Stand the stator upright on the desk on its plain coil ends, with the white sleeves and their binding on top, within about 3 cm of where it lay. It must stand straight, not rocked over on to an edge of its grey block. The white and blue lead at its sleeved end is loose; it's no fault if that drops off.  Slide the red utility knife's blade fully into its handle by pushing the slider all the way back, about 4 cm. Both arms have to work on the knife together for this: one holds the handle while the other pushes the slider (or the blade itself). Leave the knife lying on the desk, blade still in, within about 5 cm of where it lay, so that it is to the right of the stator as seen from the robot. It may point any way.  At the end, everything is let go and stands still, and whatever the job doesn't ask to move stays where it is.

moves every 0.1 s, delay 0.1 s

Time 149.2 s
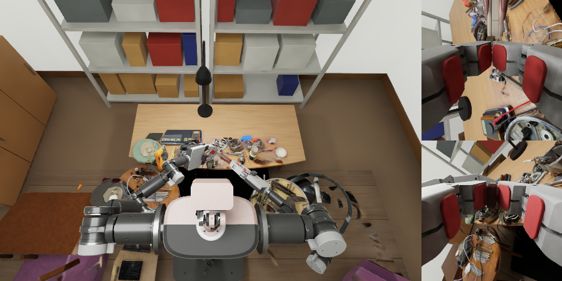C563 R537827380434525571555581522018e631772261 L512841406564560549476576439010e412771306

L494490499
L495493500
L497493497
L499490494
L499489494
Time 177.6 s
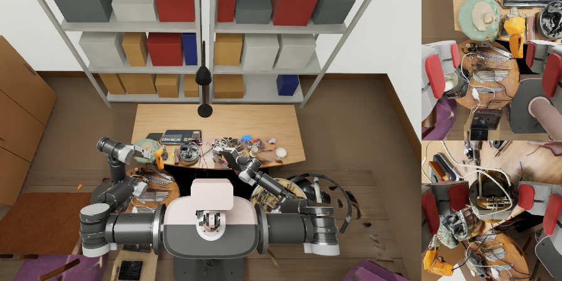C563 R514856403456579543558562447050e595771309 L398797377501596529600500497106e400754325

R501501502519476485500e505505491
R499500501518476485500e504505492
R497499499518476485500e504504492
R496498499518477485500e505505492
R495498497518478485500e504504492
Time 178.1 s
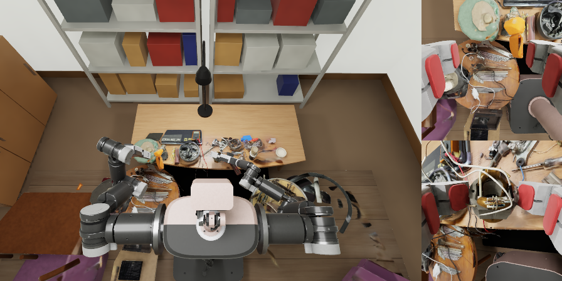C563 R513855403456574550587550502050e598774305 L398797377501596529600500497106e400754325

R494498496517478486500e504504492
R493498495516479487500e503504493
R493498494515481488500e503503493
R493498494514482488500e503503494
R493498494512483489500e502502495
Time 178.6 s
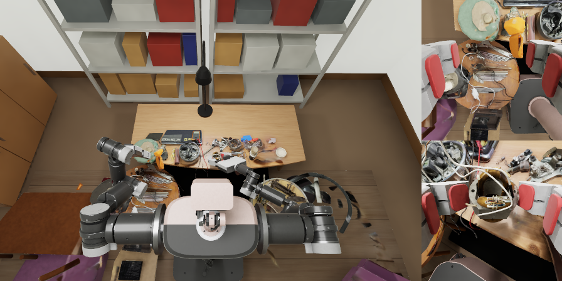C563 R510854401453570554586521547050e600776301 L398797377501596529600500497106e400754325

R493498494511485490500e502502495
R493497494510488492500e502502495
R494498494509490493500e502502496
R495499495507491495500e502501497
R497500497505493496500e501501498
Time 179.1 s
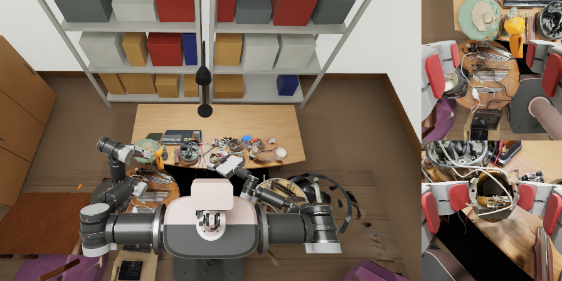C563 R506852398450567555574500568050e600776299 L398797377501596529600500497106e400754325

R499500499502497497500e500500499
Re500500500
hold
hold
hold
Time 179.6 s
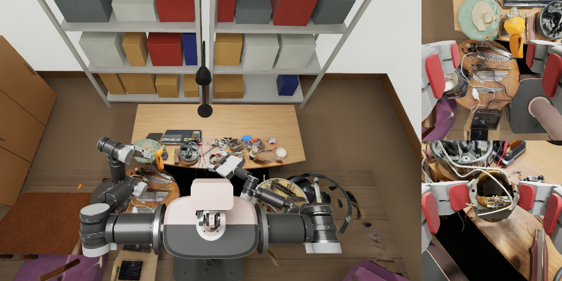C563 R506853397450567555572497569050e600777298 L398797377501596529600500497106e400754325

hold
R501504500
R501509500
R500512499
R500513499
R500512500
R500511500
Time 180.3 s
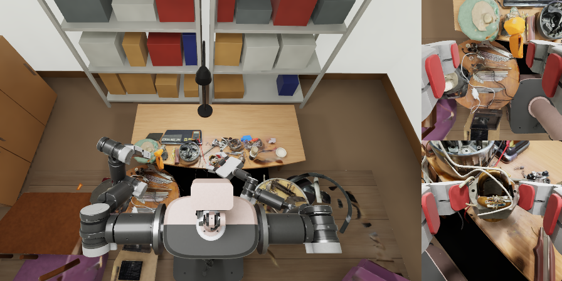C563 R505858397450567555571496570050e599777298 L398797377501596529600500497106e400754325

R500510500
R500506500e502499502
R500505500e502499503
R501506500
R501507500
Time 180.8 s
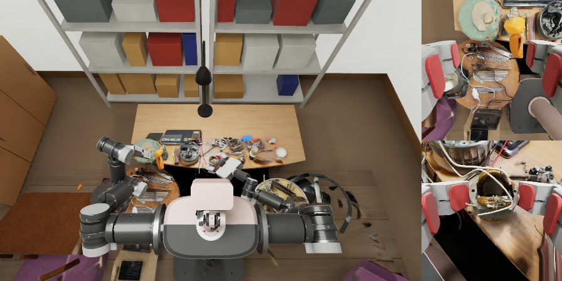C563 R506862397450567555571496570050e597777298 L398797377501596529600500497106e400754325

R500507500
R500506499
R501505499
R501505500
R500505500
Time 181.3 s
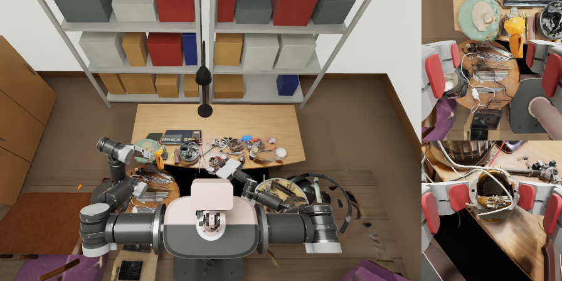C563 R506865397450567555571496570050e596777297 L398797377501596529600500497106e400754325

R500504500
R500503500
R500502500
R500502500
R500502500
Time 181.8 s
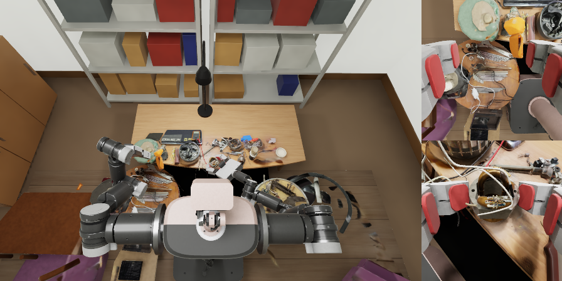C563 R506866397450567555572496570050e594777297 L398797377501596529600500497106e400754325

R500503500
R500503500
R500503500
R500503500
R501502500
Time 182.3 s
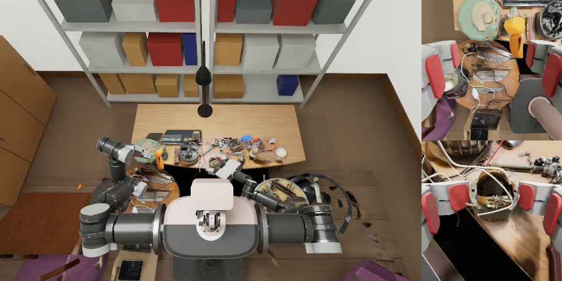C563 R505867397450567555572496570050e593777296 L398797377501596529600500497106e400754325

R501502500
R500502500
R500503500
R500503500
R500502500
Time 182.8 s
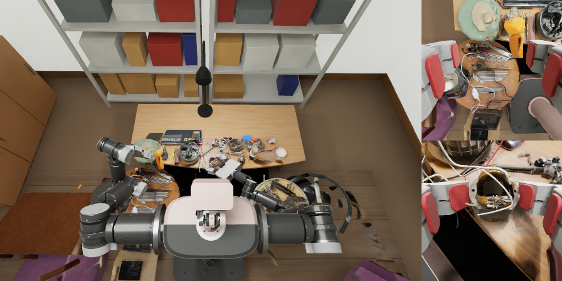C563 R505867398449566555572497570050e592777296 L398797377501596529600500497106e400754325

hold
hold
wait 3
R501500499500500500520
R500499499500500500520
R500499500500500500540
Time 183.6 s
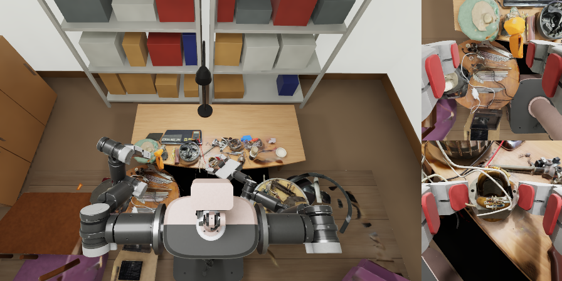C563 R505868398450566555572496569063e592777296 L398797377501596529600500497106e400754325

R500499500500500500540
R500499500500500500525
R500500500500500501508
hold
hold
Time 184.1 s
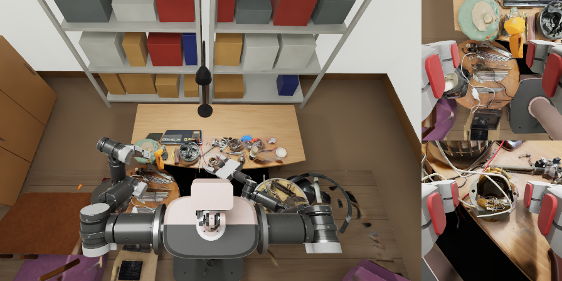C563 R505867398449566555572497570106e592777296 L398797377501596529600500497106e400754325

hold
hold
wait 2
R502494498
R504489496
R504488494
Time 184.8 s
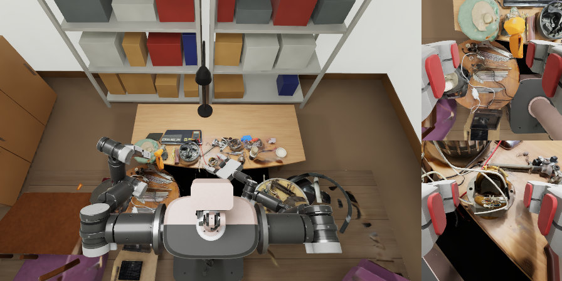C563 R506865397449566555572497570106e595777296 L398797377501596529600500497106e400754325

R504492496
R503491496
R504489495
R504488494
R504488494
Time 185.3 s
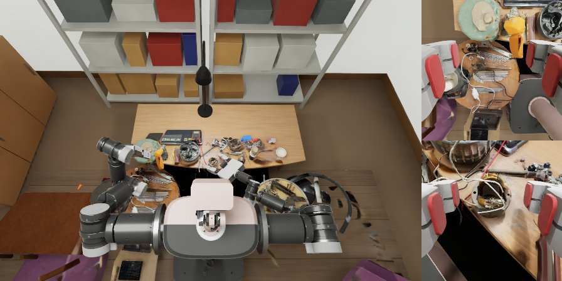C563 R508860395449566555572497570106e602778295 L398797377501596529600500497106e400754325

R504487495
R505488495
R504489495
R504489495
R504488495
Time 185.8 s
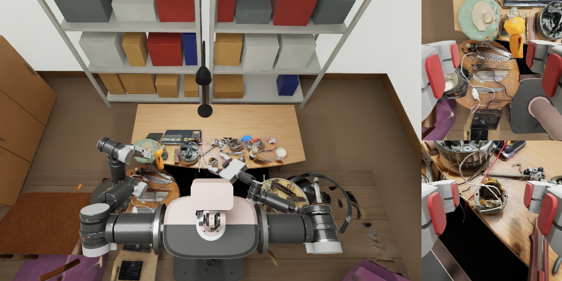C563 R511853392449566555572497569106e608778295 L398797377501596529600500497106e400754325

R505488495
R503491496
R501496498e498501496
Re496502496
hold
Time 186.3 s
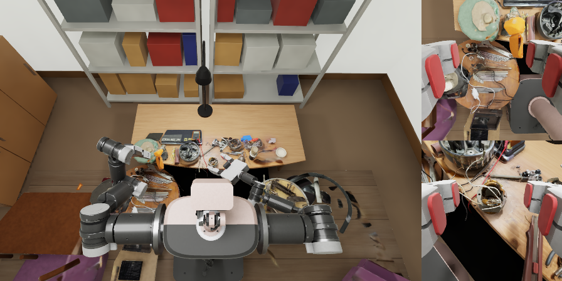C563 R512850390449566555571497570106e610777294 L398797377501596529600500497106e400754325

hold
hold
hold
hold
hold
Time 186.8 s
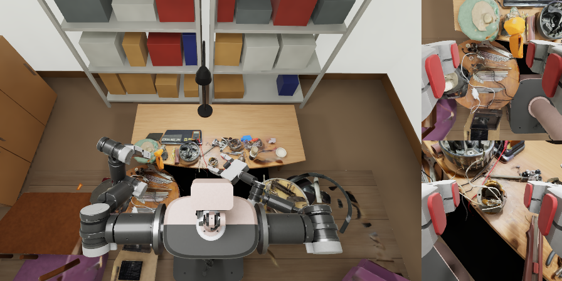C563 R512850390449566555571497570106e610778293 L398797377501596529600500497106e400754325

hold
hold
hold
hold
hold
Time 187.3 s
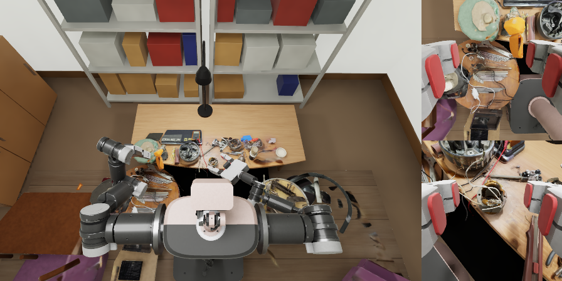C563 R512850390449566555571497570106e610778293 L398797377501596529600500497106e400754325

hold
hold
hold
hold
hold
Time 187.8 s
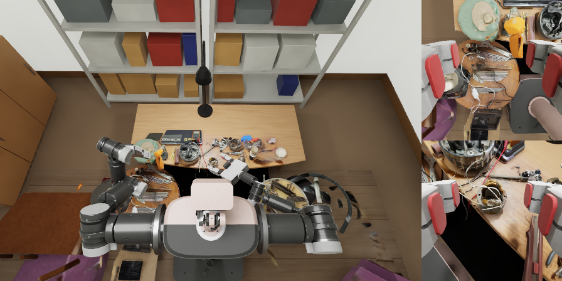C563 R512850390449566555571497570106e610778293 L398797377501596529600500497106e400754325

done
